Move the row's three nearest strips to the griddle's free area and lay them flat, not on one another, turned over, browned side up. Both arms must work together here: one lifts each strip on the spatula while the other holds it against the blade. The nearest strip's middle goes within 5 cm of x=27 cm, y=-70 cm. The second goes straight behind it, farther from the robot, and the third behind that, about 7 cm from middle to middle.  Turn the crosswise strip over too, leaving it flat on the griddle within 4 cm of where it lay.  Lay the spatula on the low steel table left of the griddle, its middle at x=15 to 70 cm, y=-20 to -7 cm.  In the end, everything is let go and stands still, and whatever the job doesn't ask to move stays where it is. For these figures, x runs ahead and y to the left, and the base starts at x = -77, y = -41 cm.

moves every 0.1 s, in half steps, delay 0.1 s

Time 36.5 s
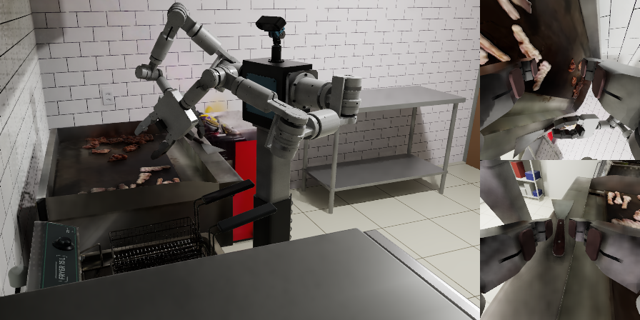C520 R451657761549553431418500442045e427525817 L407641682440567544446426539102e542595597 E500539

hold
hold
hold
hold
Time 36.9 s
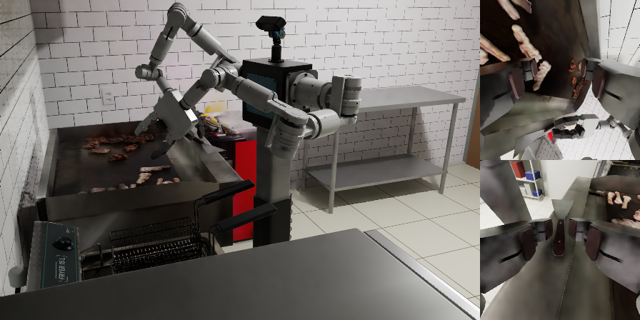C520 R451657761549553431418500442044e427525817 L407641682440567544446426539102e542595597 E500539

hold
hold
hold
hold
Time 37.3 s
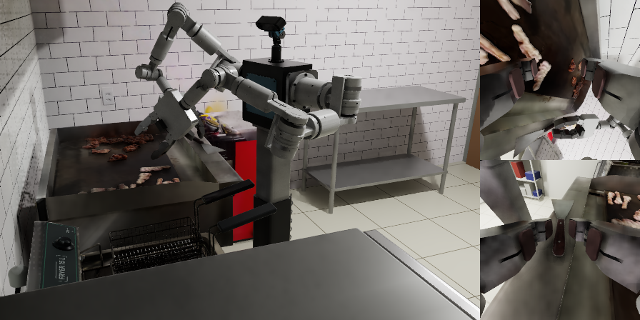C520 R451657761549553431418500442045e427525817 L407641682440567544446426539102e542595597 E500539

hold
R501508498
R501516498499500497495
R502514501
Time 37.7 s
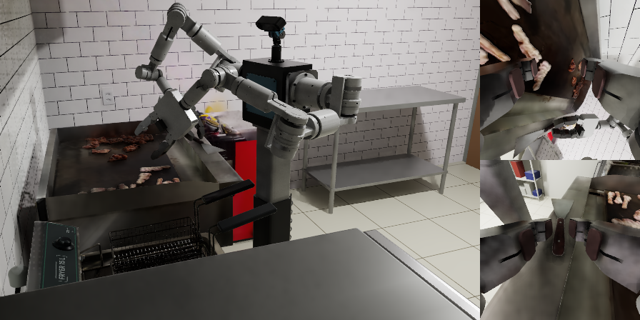C520 R451658761549553431418500442041e426526817 L407641682440567544446426539102e542595597 E500539

R500510500500500500505
R500508500
hold
R500502500500500500466
